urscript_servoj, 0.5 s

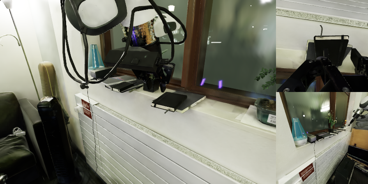R joints -4 -7 -20 -124 20 140 -45, 568 -218 111, 44 7 -89, -15 99 0, 44. Camera 191 -484 264, 69 63 -35, 67 -74 -2
servoj([-0.0751, -0.1215, -0.3532, -2.1708, 0.3572, 2.4383, -0.7868])
rq_move(127)

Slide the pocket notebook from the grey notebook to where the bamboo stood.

servoj([-0.0784, -0.1030, -0.3561, -2.1512, 0.3539, 2.4298, -0.7884])
rq_move(126)
